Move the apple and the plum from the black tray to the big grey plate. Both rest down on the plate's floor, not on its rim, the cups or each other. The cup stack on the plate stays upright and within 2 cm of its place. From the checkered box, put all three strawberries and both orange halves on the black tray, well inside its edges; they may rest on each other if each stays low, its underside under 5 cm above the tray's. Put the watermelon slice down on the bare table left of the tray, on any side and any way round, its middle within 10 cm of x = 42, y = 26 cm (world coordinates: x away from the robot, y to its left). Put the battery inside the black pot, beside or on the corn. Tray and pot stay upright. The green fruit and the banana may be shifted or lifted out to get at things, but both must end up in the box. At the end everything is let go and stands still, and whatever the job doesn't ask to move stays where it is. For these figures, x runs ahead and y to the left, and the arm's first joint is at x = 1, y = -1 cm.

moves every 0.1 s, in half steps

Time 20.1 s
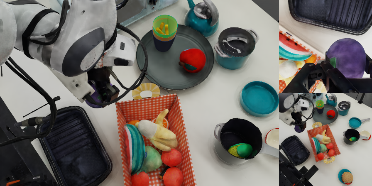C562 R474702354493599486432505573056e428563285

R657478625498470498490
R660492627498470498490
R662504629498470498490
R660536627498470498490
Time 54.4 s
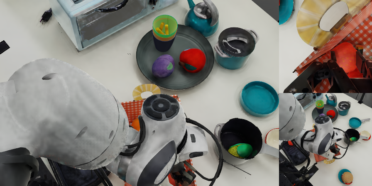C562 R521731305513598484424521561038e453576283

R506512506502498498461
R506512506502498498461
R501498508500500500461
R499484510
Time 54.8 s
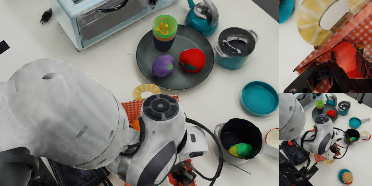C562 R522731306514598484423521561038e453575283

R495452514
R491420517
R487386515
R481360511
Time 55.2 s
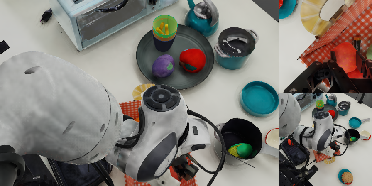C562 R523723309515598484424522562038e449572281

R478368502
R471388492
R467428485500496506490
R467460483500496506490
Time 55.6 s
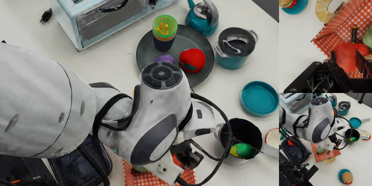C562 R523709310517597484425523562038e440566277

R469482483500496506490
R473492486499498508490
R477492488499498508490
R479490490500498506490
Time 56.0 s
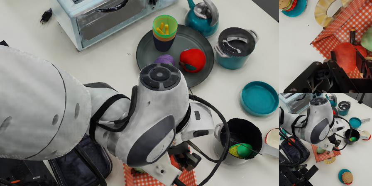C562 R522709310516597484425522562038e439565276

R483488491
R487488493
R490490495
R496494498
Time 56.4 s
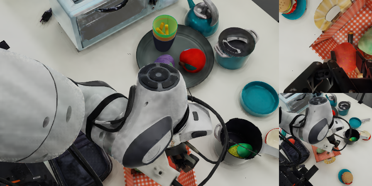C562 R520707308514598484424521561038e437564275

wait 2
R504504502
R504504502
R504504502
R504504502
R504504502
R504504502
R504504502
R493488507
R483470513
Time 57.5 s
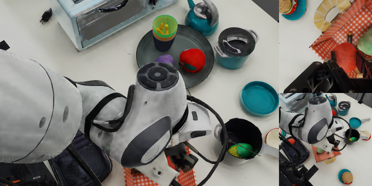C562 R519707309514598484424521561038e436563275

R444460526500502500490
R409454535498504500490
R366466543498510500490
R336482545498514500490
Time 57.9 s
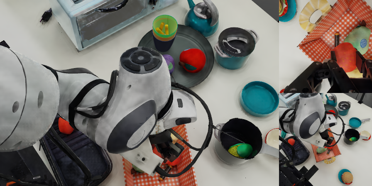C562 R508703315512598483424520562038e430561274

R322500544498516500490
R320514538498518500490
R325524534498518498490
R329530532498520498490
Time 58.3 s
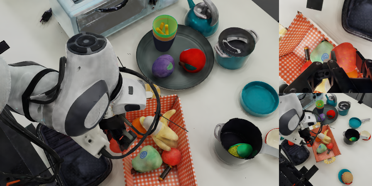C562 R482707322510598481428520566038e422559274

R335536535498520498490
R339542537500518498490
R346554540500518496490
R352568540502518496490
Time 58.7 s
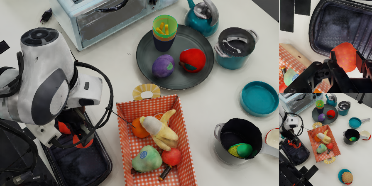C562 R458714328508597477433522571038e419559278

R379584538502516498490
R403596532504512498490
R442590523504508500490
R470580520504506500490
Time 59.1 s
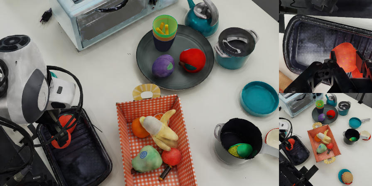C562 R444724330508597476436523573038e423562285

R493562517504504500490
R504548520504504498490
R507532519506502496490
R505520518506502496490
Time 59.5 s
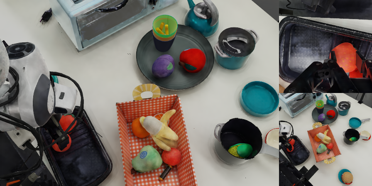C562 R442731330506597476436523574038e429566292

R503512516506502496518
R503508516506502496518
R503506516506502496518
R501506516504502498511
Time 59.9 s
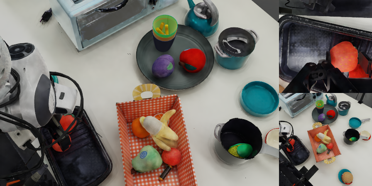C562 R443732331507597477437522574054e429567293

R499506512
R499504508
R500502504
hold
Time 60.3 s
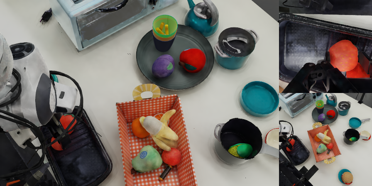C562 R443733333507597478437522575056e430567294

hold
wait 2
R500476504
R497454508
R513412511502502500500
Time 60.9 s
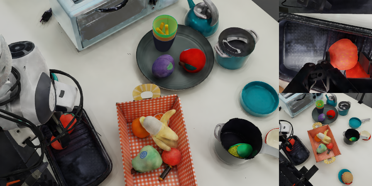C562 R442731334506598479438521576056e428566292

R531376511502502500500
R581366490506510498500
R621370470510518499500
R651400448512526501494
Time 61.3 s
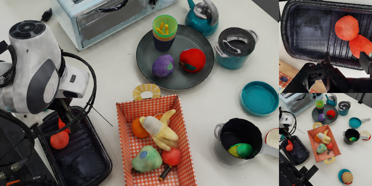C562 R451717339506598483443517580056e421561283

R662430433514530503494
R664458429514530505500
R663476439515530507500
R664488451519530508500
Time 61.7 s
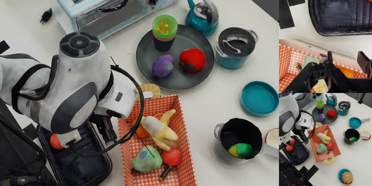C562 R480707328503600491460509591050e422559275

R668496459521532508500
R669506463521530508500
R669514467521530508500
R653520474518522505500
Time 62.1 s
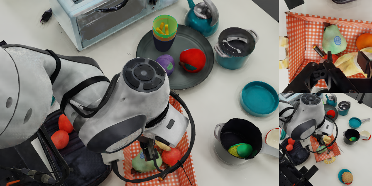C562 R505706321501600501477499597050e431561275

R634524481514516505500
R595530492510508505500
R564530499506502506500
R532524507504498506500
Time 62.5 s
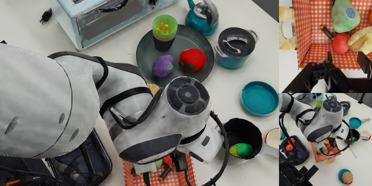C562 R520709318501600504484496599050e441566276

R513516507504498506500
R502508506504496506500
R498502504504496504500
R496500504504496504500
